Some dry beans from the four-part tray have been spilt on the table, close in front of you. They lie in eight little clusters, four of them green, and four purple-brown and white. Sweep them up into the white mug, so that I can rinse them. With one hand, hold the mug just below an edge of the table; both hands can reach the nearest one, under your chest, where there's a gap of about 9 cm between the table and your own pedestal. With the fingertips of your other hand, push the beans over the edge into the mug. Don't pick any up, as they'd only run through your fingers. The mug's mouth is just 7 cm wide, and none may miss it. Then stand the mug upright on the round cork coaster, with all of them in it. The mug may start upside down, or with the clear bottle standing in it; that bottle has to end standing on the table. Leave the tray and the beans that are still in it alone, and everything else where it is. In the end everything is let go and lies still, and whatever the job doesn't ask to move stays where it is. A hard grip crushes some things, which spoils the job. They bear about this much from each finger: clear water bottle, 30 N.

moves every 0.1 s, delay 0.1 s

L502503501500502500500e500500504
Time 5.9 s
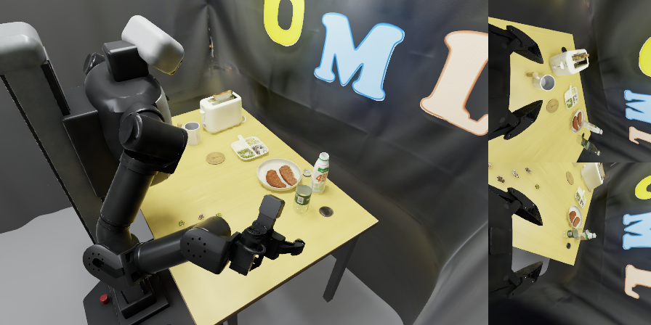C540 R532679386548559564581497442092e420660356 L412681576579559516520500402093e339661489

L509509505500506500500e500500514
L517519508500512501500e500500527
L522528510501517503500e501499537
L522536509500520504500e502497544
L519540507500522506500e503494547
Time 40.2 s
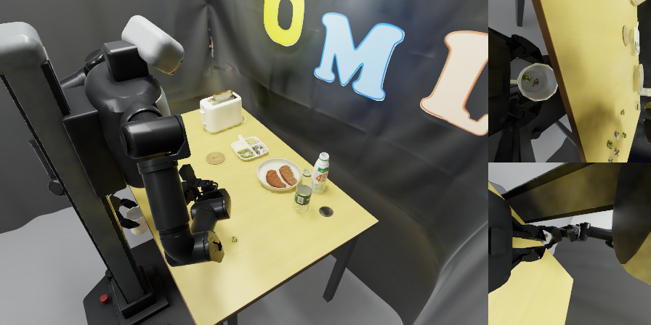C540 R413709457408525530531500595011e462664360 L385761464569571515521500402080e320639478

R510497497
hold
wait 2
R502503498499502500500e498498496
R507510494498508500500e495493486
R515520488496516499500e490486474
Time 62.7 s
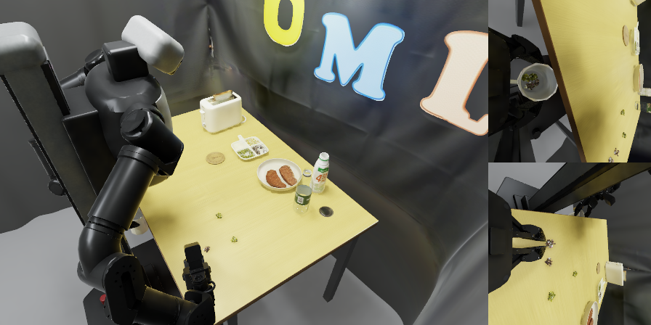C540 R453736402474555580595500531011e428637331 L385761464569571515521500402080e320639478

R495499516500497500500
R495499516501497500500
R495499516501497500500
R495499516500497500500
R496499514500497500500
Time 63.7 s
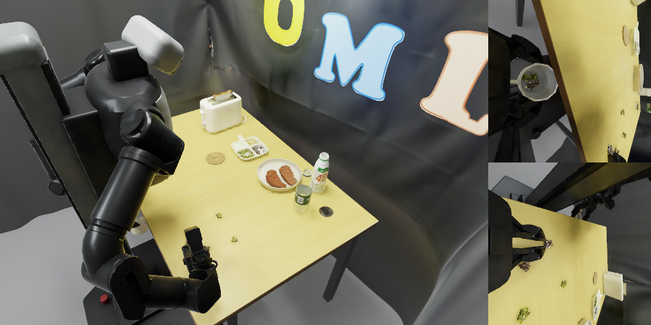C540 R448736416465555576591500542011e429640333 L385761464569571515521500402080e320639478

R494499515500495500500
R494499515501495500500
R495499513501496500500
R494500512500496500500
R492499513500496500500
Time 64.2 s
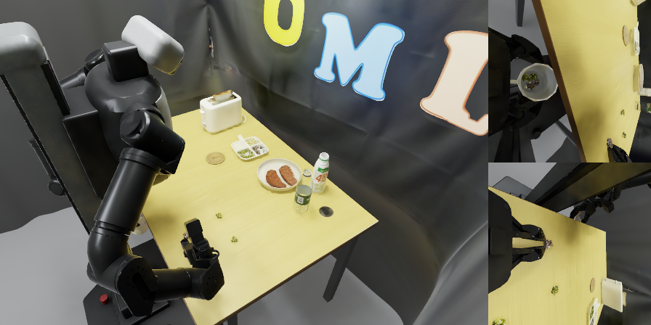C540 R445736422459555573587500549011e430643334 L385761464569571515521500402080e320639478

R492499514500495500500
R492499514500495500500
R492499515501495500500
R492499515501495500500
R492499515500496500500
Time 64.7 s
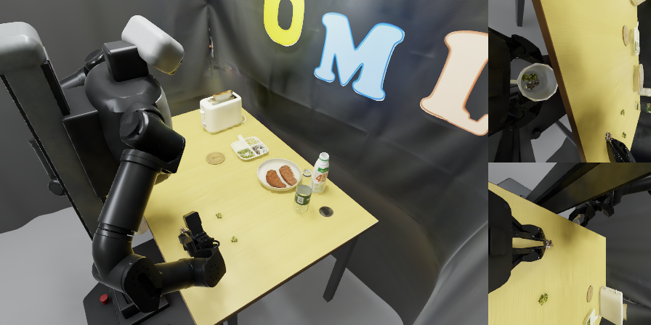C540 R441736428452555569582500557011e431646336 L385761464569571515521500402080e320639478

R494499513500497500500
R492499512501496500500
R491499512501495500500
R490499514500495500500
R491499514500496500500
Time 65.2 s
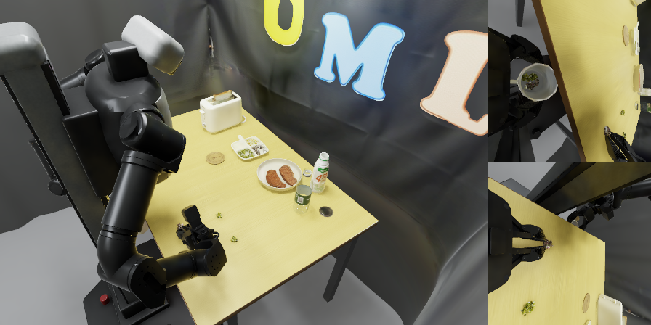C540 R437736434447555565578500563011e432649339 L385761464569571515521500402080e320639478

R491499514501496500500
R490499513501495500500
R490499514500495500500
R492499512500496500500
R492498511501496500500
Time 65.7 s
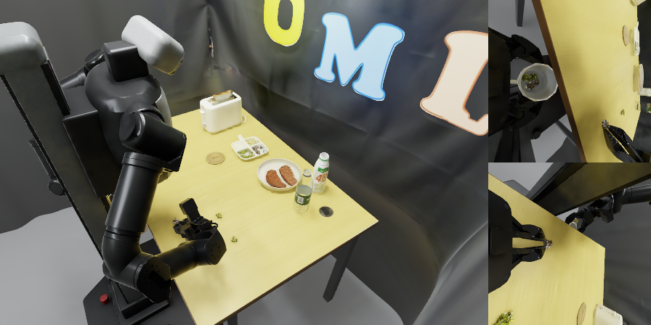C540 R432736439442555561572500569011e433653342 L385761464569571515521500402080e320639478

R490499511500496500500
R489499512500496500500
R488499513501495500500
R489499512501495500500
R489499512500496500500
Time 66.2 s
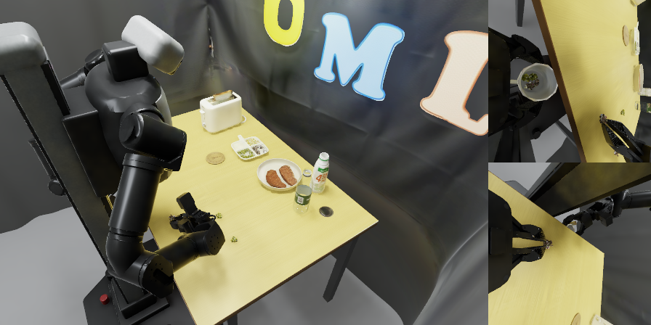C540 R427736444438554556566499575011e433656345 L385761464569571515521500402080e320639478

R489500512500496500500
R491499511500496501500
R491499509500496501500
R489500509500496500500
R487500510500496500500
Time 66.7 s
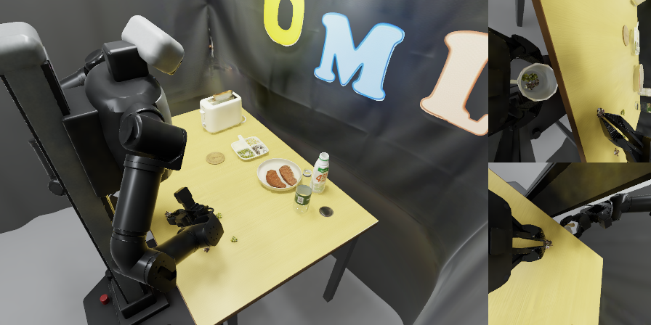C540 R422736449433555551561500579011e434659349 L385761464569571515521500402080e320639478

R487499511500495500500
R488499511500495500500
R488499511501495500500
R488499510501496500500
R490499508500496500500
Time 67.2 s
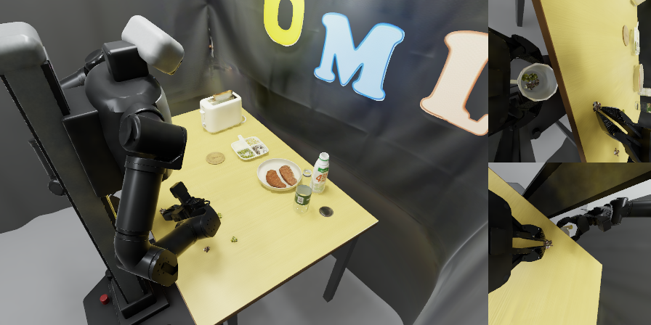C540 R416736453430555545554499584011e434662354 L385761464569571515521500402080e320639478

R489499508500496500500
R488500509500496500500
R486500508500496501500
R486500508500495501500
R486500508500495500500
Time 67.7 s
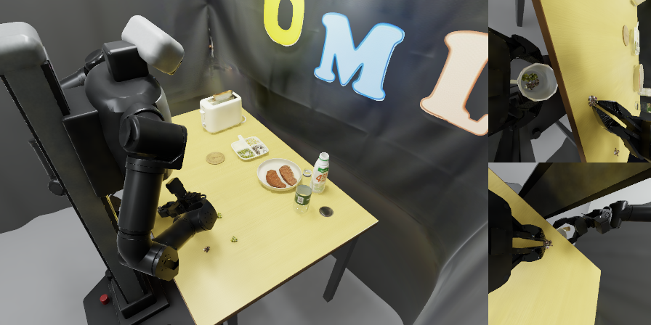C540 R410736457426554539547500588011e433665358 L385761464569571515521500402080e320639478

R487499509500496500500
R486499508500496500500
R489500507500496500500
R488500506500496500500
R487500506500496500500
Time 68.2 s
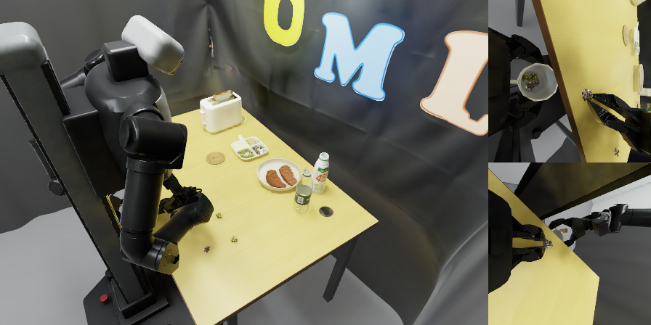C540 R404736460424555534540499592011e433667363 L385761464569571515521500402080e320639478

R485499507500495501500
R486500507500495500500e506505509
R486500507500495500500e507504508
R486500505500495500500
R486500506500495500500
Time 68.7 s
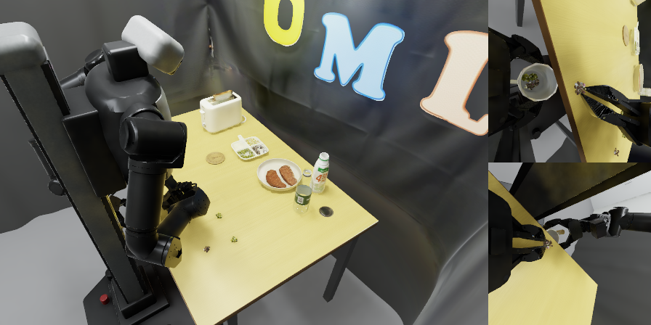C540 R397736463421554527532500595011e434669367 L385761464569571515521500402080e320639478

R488500505500496500500
R488500505
R486500504500498500500e505502504
R484499505500497500500e506503505
R485500503500496500500
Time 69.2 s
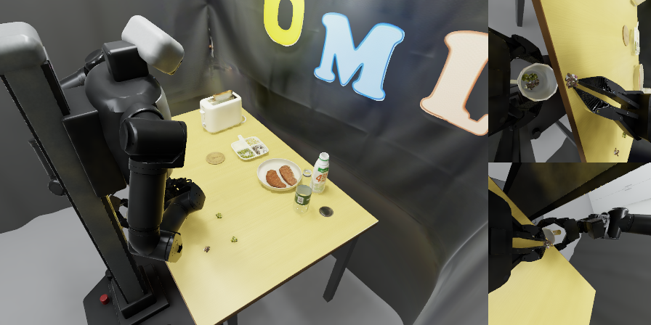C540 R390736465419555523527499596011e434671371 L385761464569571515521500402080e320639478

R485500504
R485500504500497500500
R484500504500497500500e504503507
R487499504e507503506
R490500502500498500510
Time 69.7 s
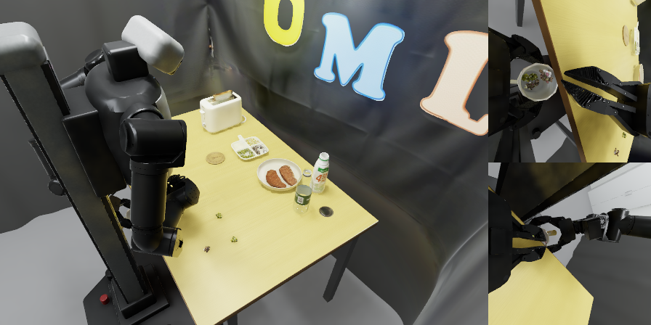C540 R383736467418554519523499597011e435672373 L385761464569571515521500402080e320639478

R490500501500499500510
R511486496501501505508
R531472490502503510500
R546471487503504509491
R546470487503504509490
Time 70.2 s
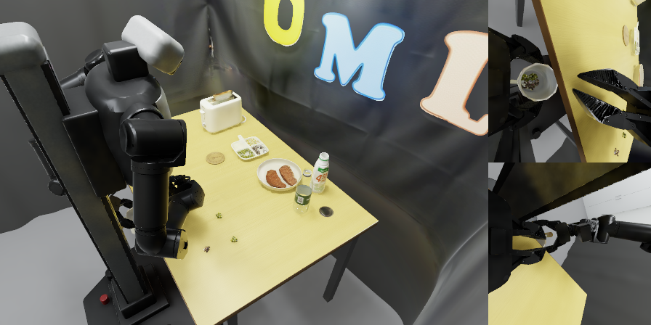C540 R391726464413544522524500597019e440671369 L385761464569571515521500402080e320639478

R545469487503503510492
R545470487503503510500
R545470488503504509500
R545470487503504509500e528490484
R527483492502502505500e521493490
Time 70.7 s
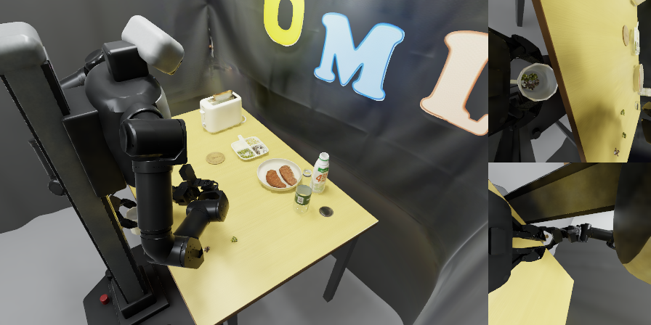C540 R413709457408524529530500595011e449668362 L385761464569571515521500402080e320639478

R510497497
hold
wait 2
R501501500e502500501
R506506499500498500500e509501505
R514515498500496499500e519502510
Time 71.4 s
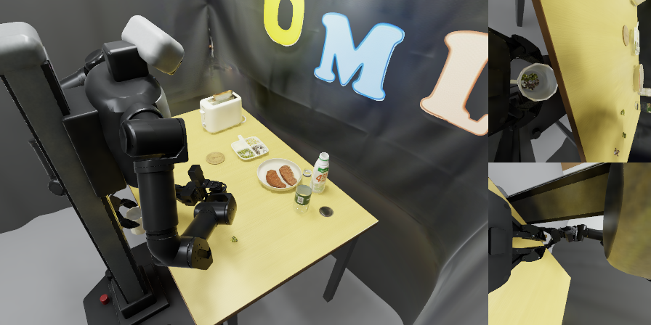C540 R416709456407524529529499596011e456666362 L385761464569571515521500402080e320639478

R523522497499495497500e528502515
R533527495499494495500e534500518
R544529493499494494500e540497521
R554530493497495493500e544493523
R564529491496496491500e545489523
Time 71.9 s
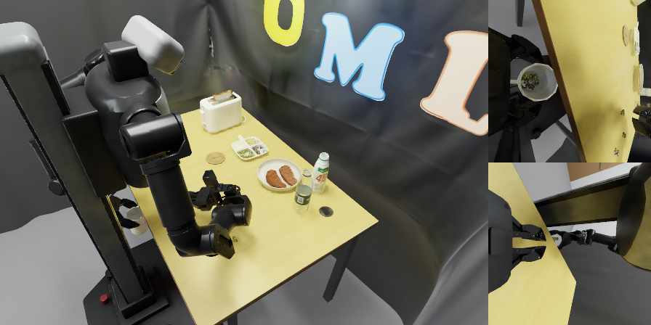C540 R433722454407531519520499598011e471665370 L385761464569571515521500402080e320639478

R572525490497498490500e544485523
R578520489497499489500e542482522
R579515489496500488500e539480520
R575508490497502489500e534479517
R565503490498502490500e527481513
